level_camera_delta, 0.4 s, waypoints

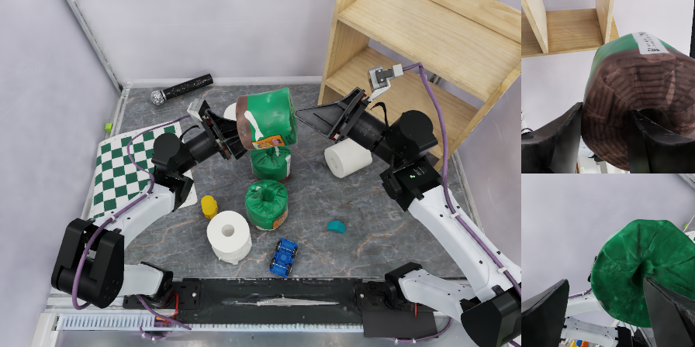R 70 527 430, -80 -19 57, 20 81 56, 71. L -37 623 460, 85 -20 48, -19 -98 -7, 37. Camera 951, -3 87 49, 100 3 0

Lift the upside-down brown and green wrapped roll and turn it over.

R499500500501501500501 L500500500500500500463
